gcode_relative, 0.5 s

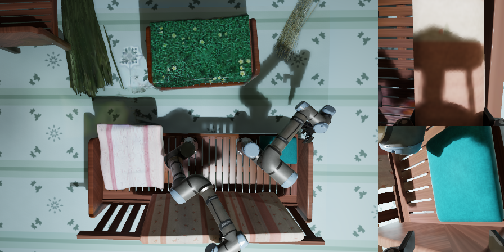R 91 -598 266, -63 15 -76, 74 -19 -65, 87. L -513 18 518, 14 0 -99, -99 -1 -14, 69. Camera 219 167 1898, -2 4 -100, 0 -100 -4

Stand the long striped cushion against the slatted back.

T1 G91 G1 X0.0 Y0.0 Z0.0 A0.0 B0.0 C0.0 S87.5
T2 G91 G1 X-4.7 Y-9.1 Z-16.5 A0.3 B-1.1 C0.0 S30.2
